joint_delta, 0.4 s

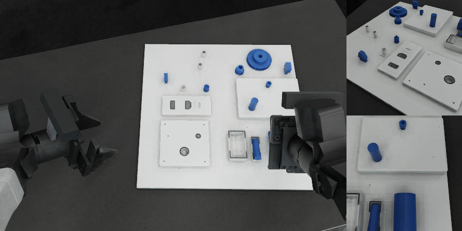R joints -1 82 54 -25 10 12, 337 -273 90, 59 -17 -79, -27 -96 1, 54. L joints -6 120 87 -18 58 45, 471 76 90, 25 -88 -41, -96 -28 1, 73. Camera 169 6 763, 42 -11 -90, -27 -96 -1

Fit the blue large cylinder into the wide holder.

R491541512533496494501
